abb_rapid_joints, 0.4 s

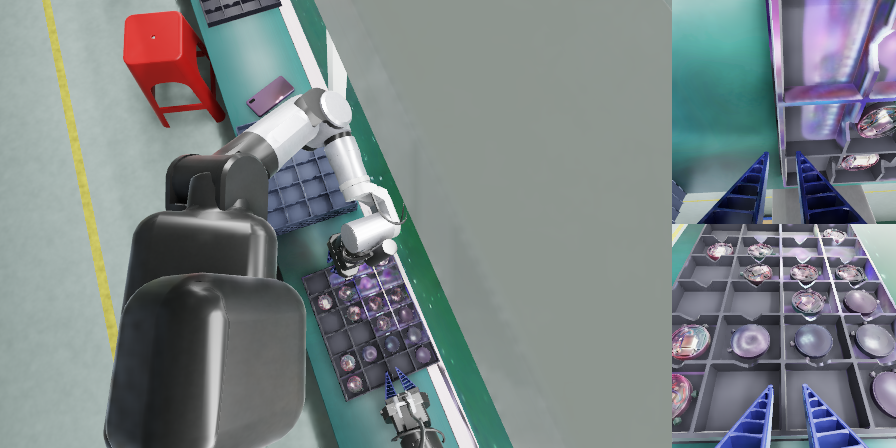R joints -53 -47 69 -47 43 -74 -36, 332 -146 33, -26 78 -56, 93 36 6, 26. L joints -43 57 -62 -117 75 79 4, 171 143 36, -29 -15 -95, 35 -93 4, 25. Camera 182 20 1007, 0 25 -97, 100 -1 0
T_ROB_R: MoveAbsJ [-53.1,-46.9,68.5,-47.1,43.3,-74.4,-36.4], vmax, fine, tool0;
T_ROB_R: g_MoveTo 26.1;
T_ROB_L: MoveAbsJ [-42.6,56.7,-62.1,-117.3,74.8,79.1,4.3], vmax, fine, tool0;
T_ROB_L: g_MoveTo 25.1;

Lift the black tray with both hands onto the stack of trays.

T_ROB_R: MoveAbsJ [-53.0,-44.4,68.6,-42.7,43.4,-75.6,-38.4], vmax, fine, tool0;
T_ROB_R: g_MoveTo 25.0;
T_ROB_L: MoveAbsJ [-42.0,55.8,-62.9,-115.6,73.7,78.2,5.2], vmax, fine, tool0;
T_ROB_L: g_MoveTo 24.4;
